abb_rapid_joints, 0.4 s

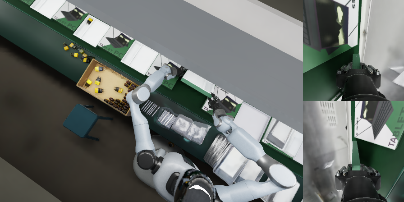R joints -128 -60 84 105 -125 28 -6, 608 28 214, 67 43 -61, -68 1 -74, 31. L joints 144 48 -74 -59 143 22 -10, 745 266 91, 64 -48 -61, 68 -1 73, 31. Camera 137 264 1368, 17 10 -98, 53 -85 0
T_ROB_R: MoveAbsJ [-127.7,-59.8,83.9,104.9,-125.4,28.3,-6.3], vmax, fine, tool0;
T_ROB_R: g_MoveTo 30.7;
T_ROB_L: MoveAbsJ [144.1,47.7,-74.5,-59.4,143.2,21.7,-10.4], vmax, fine, tool0;
T_ROB_L: g_MoveTo 30.8;

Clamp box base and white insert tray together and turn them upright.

T_ROB_R: MoveAbsJ [-127.1,-62.2,81.6,103.8,-124.0,27.7,-9.1], vmax, fine, tool0;
T_ROB_R: g_MoveTo 0.0;
T_ROB_L: MoveAbsJ [145.5,48.4,-74.8,-57.4,143.7,22.3,-8.2], vmax, fine, tool0;
T_ROB_L: g_MoveTo 0.0;
